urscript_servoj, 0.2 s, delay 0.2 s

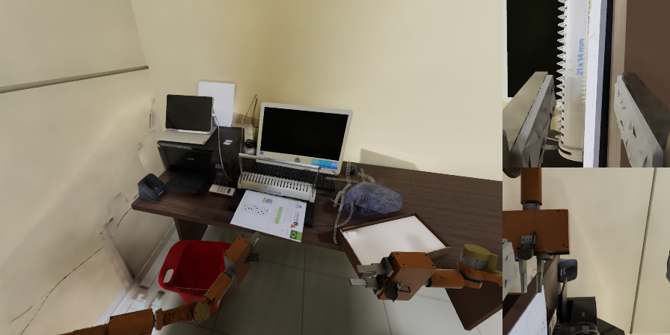R joints 132 -32 -139 -93 -7 -52 -23, 472 -277 132, 1 100 0, 0 0 100, 57. L joints 48 93 -28 -56 93 42 -40, 668 -11 22, 85 -53 4, 3 -2 -100, 21. Base. Camera 162 0 684, 82 1 -57, 2 -100 1
servoj([2.3031, -0.5592, -2.4242, -1.6238, -0.1136, -0.9081, -0.3960]) # right
rq_move(83) # right
servoj([0.8431, 1.6279, -0.4912, -0.9839, 1.6270, 0.7245, -0.6962]) # left
rq_move(191) # left
set_base([0.000, 0.000, 0.0000])

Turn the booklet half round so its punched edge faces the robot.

rq_move(88) # right
servoj([0.8143, 1.6433, -0.4836, -0.9372, 1.6290, 0.7246, -0.7259]) # left
rq_move(194) # left
